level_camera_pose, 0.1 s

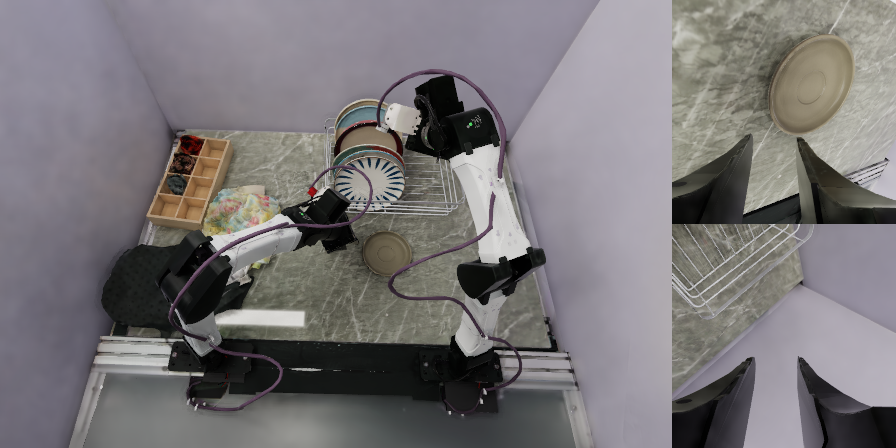R 252 631 553, 13 74 66, 24 -67 70, 35. L 48 884 418, 41 83 39, 83 -51 21, 36. Camera 985, 1 88 47, 100 -2 0
R563658388513574566524433570035 L512721355541583539583449521036

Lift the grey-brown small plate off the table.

R562653390509569572528429564036 L518728351543584534580448528037
